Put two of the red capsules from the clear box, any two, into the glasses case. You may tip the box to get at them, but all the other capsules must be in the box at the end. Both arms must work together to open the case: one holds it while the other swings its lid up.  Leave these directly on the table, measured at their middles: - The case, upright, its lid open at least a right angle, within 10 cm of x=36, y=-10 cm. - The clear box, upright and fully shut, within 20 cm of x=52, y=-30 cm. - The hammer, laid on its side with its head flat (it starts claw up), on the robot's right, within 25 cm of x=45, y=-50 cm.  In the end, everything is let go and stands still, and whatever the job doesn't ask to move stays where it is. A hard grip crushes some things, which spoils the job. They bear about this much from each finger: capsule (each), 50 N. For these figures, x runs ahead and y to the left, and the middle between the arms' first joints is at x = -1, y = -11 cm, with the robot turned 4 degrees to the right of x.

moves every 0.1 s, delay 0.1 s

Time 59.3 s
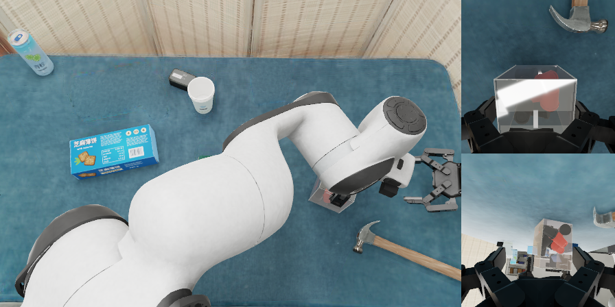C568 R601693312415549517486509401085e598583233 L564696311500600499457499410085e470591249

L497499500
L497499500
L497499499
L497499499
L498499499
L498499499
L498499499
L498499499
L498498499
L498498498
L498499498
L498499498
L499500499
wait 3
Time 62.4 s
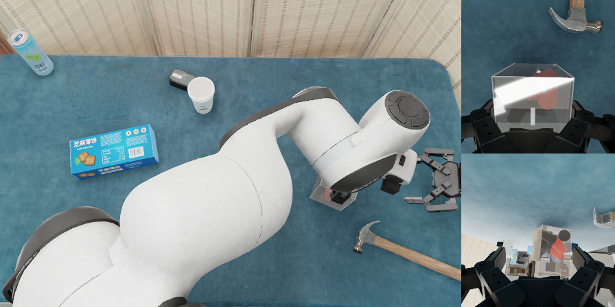C568 R601693312415549517486509401085e598583233 L562690312500600499461500408076e469588247

R470506499 L457494502500475500490
R469506499 L467499500500480500490
R461507498 L469501500500480499490
R457505498 L471502500501479499490
R464501498501502498500 L478501499501483498490
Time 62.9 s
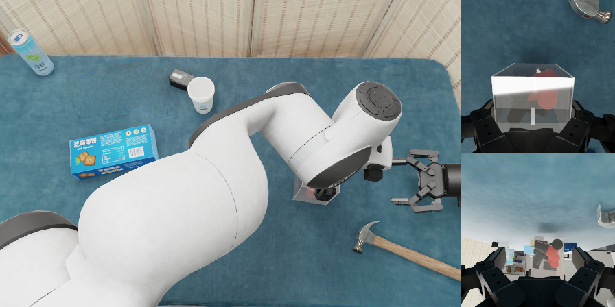C568 R593696312413548514488507401085e597582234 L549688313499600499486499401076e463580245

R460500497502502498500 L481508499501487499490
R458499496503503498500 L485514499501491499490
R465498496503503498500 L490514499501494498490
R463499495503503498500 L495510499501496498490
R464499495503503498500 L498504500501497498490
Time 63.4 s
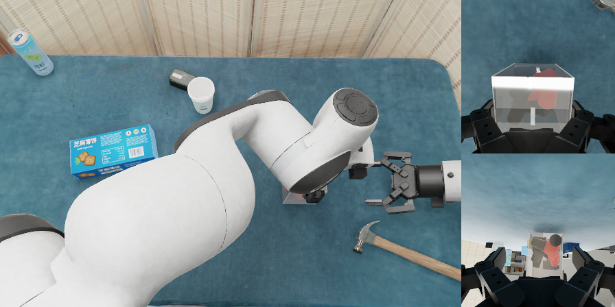C568 R579699312413548513488506401085e593580235 L543692312499600499499499400076e461578244

R469499495503503497500 L500500501501498498490
R471498495503502497500 L501498501
R474496496503502497500 L501498501
R477495496503503498500
R484495497503503498500
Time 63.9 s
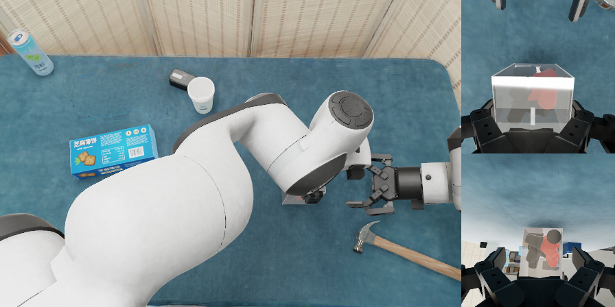C568 R568700311413548513488506401085e590577235 L542693313500600500500500400076e461577244

R487495496502503497500
R488495496502503497500
R488495497503503497500
R487496497503503498500
R486496497503502498500
